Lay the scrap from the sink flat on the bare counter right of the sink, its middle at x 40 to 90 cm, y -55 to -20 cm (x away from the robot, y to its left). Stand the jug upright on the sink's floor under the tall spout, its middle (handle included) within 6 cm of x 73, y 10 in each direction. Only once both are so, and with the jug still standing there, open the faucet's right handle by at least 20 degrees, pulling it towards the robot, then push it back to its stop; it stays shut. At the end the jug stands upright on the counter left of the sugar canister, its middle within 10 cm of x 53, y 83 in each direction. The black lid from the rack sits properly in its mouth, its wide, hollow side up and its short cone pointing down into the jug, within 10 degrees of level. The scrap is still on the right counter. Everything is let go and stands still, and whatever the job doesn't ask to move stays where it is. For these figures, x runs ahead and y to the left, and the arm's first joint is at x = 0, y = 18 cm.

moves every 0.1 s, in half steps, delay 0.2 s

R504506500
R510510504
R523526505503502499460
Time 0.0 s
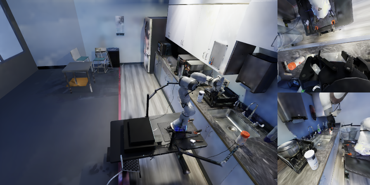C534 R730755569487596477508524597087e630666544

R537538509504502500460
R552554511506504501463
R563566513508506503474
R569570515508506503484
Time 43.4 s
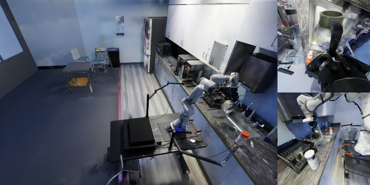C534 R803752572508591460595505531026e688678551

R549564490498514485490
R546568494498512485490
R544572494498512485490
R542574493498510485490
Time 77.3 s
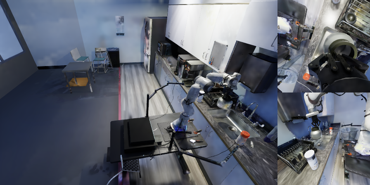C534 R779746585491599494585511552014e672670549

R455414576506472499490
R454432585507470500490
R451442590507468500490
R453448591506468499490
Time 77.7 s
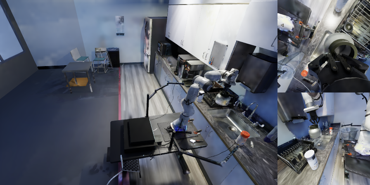C534 R774739595492599493578510562014e670669551

R453450591506468499490
R453450591506468499490
R456450590506468499490
R458450589506468499490
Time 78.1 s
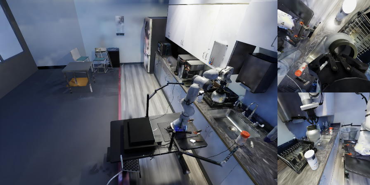C534 R767738610493600493566510575014e668669553

R463452590507468497490
R467452590505468496490
R469454591505468496490
R472454594505466496490
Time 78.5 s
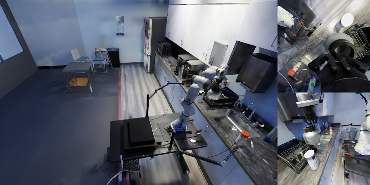C534 R761738621494600493555509583014e668669555

R475454593505466496490
R477454594505466496490
R478454592505468496490
R479456593505470496490
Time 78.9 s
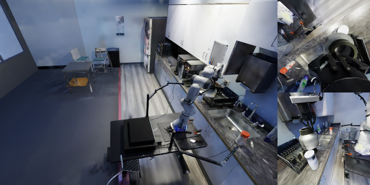C534 R755738635496600493542508591014e669671558

R481456594505470496490
R486456598505472496490
R491458598504472498490
R492458599504474498490
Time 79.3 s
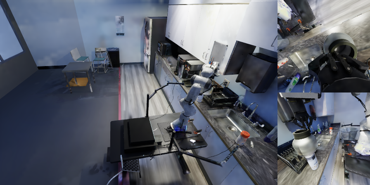C534 R750738648499600493528507596014e673673563

R493460597504476500490
R492462596504476500490
R492464596504476500490
R491464598503476502490
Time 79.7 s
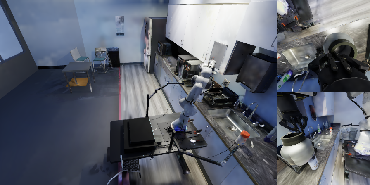C534 R748738664502600494515506599014e679678570

R491466598503476502490
R493474595503478502490
R495480591503480502490
R501494578502484504490
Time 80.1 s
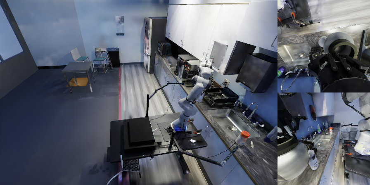C534 R745739677503600494505506600014e683684578

R505504567502488504490
R511520554501492506490
R515530547500494504490
R516536538500496504490
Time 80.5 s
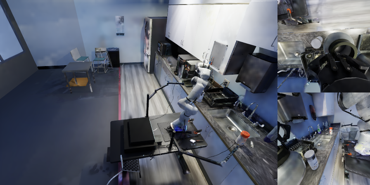C534 R743746688502600494498507600014e686694588

R514538535500496504490
R512540526
R512540522501498503490
R514540518
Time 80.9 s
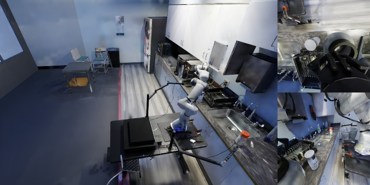C534 R744759694499600491496509599014e689702595

R515542517
R515538514504498498490
R511532509
R510518504
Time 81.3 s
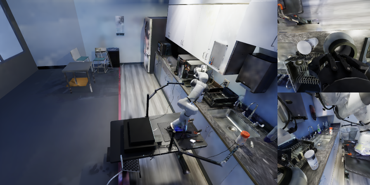C534 R745772697498599490495510599014e691707597

R508506503501500498490
R509494501e498498499
R510488499
R511484502
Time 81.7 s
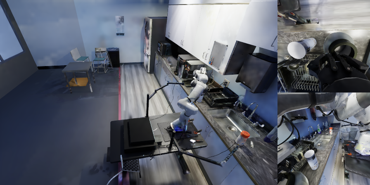C534 R745781697497599489494511599014e692710598

R509480501
R507486500
R506490499
R506496499
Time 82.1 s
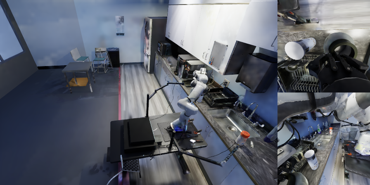C534 R745782698498599490494510599014e692710598

R505496496
R505498496
R505502496
R505500496
R505500496
R505500496
R505500496
R505500496
R505500496
R505500496
R505500496
R505500496
R505500496
R505500496501502498530
R505498496501502498530
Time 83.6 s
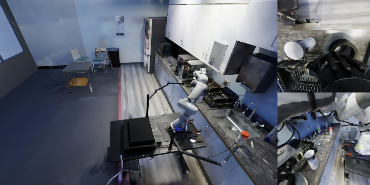C534 R745782698498599490494510599014e692710598

R505494496501502498530
R503486492498502499521
R503466492498502499511
R501450494
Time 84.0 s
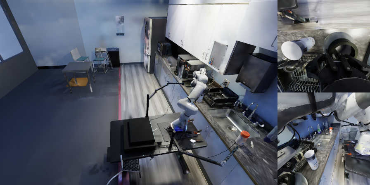C534 R746784699499600491494509599041e692710598

R509434489
R514424481
R528430463
R539440449496500500500
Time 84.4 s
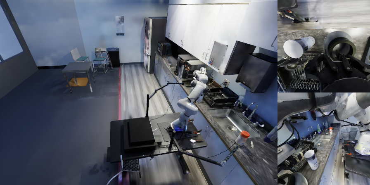C534 R747779699500600492495508600043e692709598

R551454433494498499500
R558464423494498499500
R557470416492498497500
R555472412492498497500
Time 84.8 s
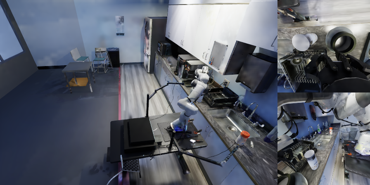C534 R755773694502600492496508600043e693707595

R556472415493496496500
R555472416493496496500
R555476419494496491500
R554482418491496487500
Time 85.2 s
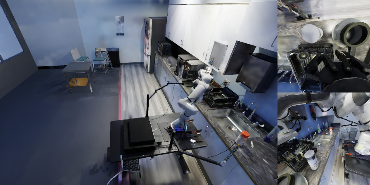C534 R765771682503599490497510599043e696704590

R552490417488496481500
R549494415485498474500
R544502414483498475500
R539504411480500476500
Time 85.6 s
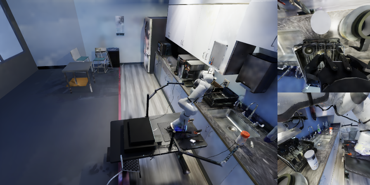C534 R776772671513598486498514599043e696699584

R532514411475502484500
R527520415470504491500
R521526426467506503500
R514526436466506509500
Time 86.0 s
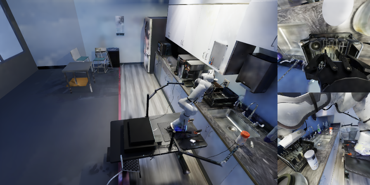C534 R782776661520595477499524597043e696697582

R511524453468506513500
R510512476478504512500
R511508486481502512500
R511504486484502511500
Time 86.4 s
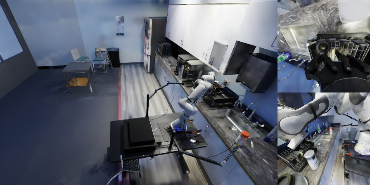C534 R783782651515591462501538592043e698701585

R511500486484502511500
R508500486485502509500
R507498488486502510500
R505496492487502509500
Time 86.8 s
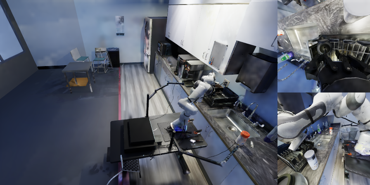C534 R784785648511589456500544590043e700708588

R505494492490502508500
R505496492489502507500
R503494492490502508500
R501492494491500506500
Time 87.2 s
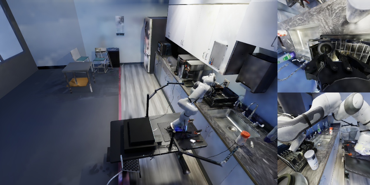C534 R785787647509587451500549587043e701714591

R499488497494500506500
R498486499
R497482498
R498482496
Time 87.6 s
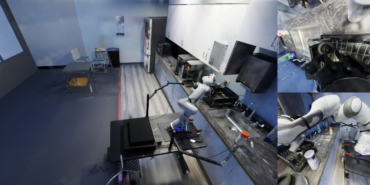C534 R786788647508586450499550587043e701717593

R499484497
R503486499
R504488500
R504492500
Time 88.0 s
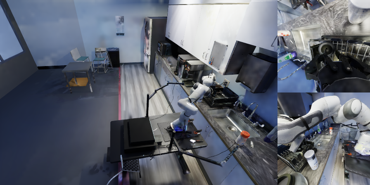C534 R785787646506585448498552585043e701719594

R503496499
hold
hold
hold
